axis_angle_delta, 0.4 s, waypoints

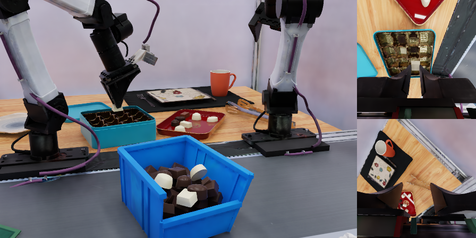R 266 -401 258, 56 -37 -74, -71 -67 -21, 84. L 146 115 108, 5 -38 -92, -99 -17 2, 24. Camera -860 203 354, 93 -24 -29, -25 -97 0

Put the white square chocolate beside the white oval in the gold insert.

right position: 0.0 0.0 0.0; rotation: -0.45 -0.88 0.14 0.1
left position: 0.4 1.5 -2.3; rotation: 0.66 -0.08 0.75 2.5; gripper: 1.3
